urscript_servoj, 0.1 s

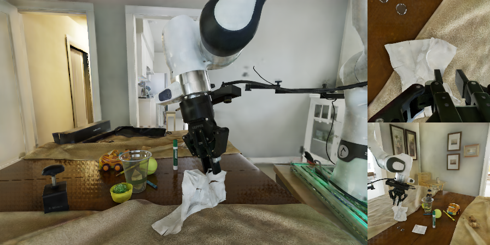R joints -11 8 25 -137 9 130 -40, 413 142 123, -27 12 -95, -70 65 28, 25. Camera 413 538 294, 16 -97 -16, -99 -17 0
servoj([-0.1902, 0.1476, 0.4321, -2.3903, 0.1504, 2.2752, -0.6909])
rq_move(182)

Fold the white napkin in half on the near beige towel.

servoj([-0.2032, 0.1892, 0.4265, -2.3433, 0.1613, 2.2010, -0.7188])
rq_move(255)
